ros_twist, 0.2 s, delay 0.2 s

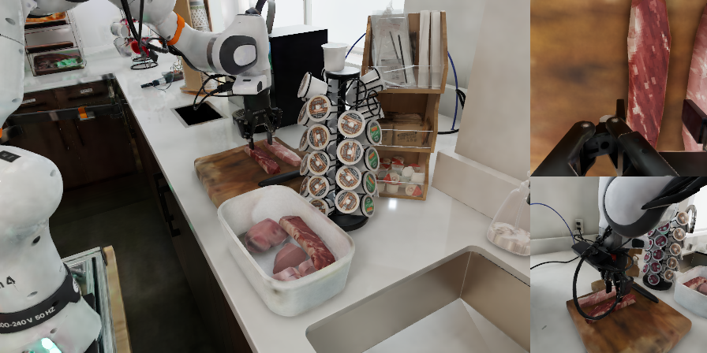R 561 315 83, -1 0 -100, 100 2 -1, 56. Camera 199 -550 512, 34 80 -50, 90 -43 -8

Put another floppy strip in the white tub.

twist: {linear: {x: 0.010, y: 0.003, z: -0.066}, angular: {x: 0.00, y: 0.00, z: 0.00}}
gripper: {position: 0.056}
